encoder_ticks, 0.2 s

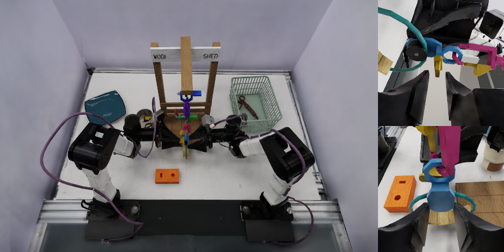R joints 27 101 35 54 -63 -8, 256 0 119, -3 100 -9, 100 2 -5, 33. L joints -17 105 30 67 70 -91, 245 53 148, 6 -100 -4, 15 -3 99, 23. Camera -165 14 956, 51 -1 -86, 0 -100 1
2360,3192,2443,2661,1327,1961,33,1853,3238,2387,2809,2840,1014,23

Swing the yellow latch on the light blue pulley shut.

2356,3193,2443,2663,1327,1960,0,1846,3241,2390,2814,2828,1012,24
